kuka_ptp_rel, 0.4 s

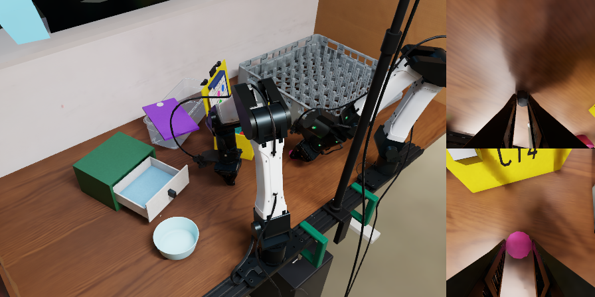R joints 49 76 18 4 22 28, 231 -96 27, 64 13 -76, 21 -98 0, 37. L joints -18 106 62 -50 5 -55, 281 150 19, -8 -4 -100, 59 -81 -1, 15. Camera -356 698 881, 58 -48 -66, -63 -77 0

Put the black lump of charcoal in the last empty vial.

R: PTP_REL {A1 -1.25, A2 -6.68, A3 3.42, A4 -9.27, A5 -2.93, A6 -2.65}
R: GRIP(0.0)
L: PTP_REL {A1 -0.72, A2 -3.64, A3 2.36, A4 -4.55, A5 -0.38, A6 0.27}
L: GRIP(0.0)
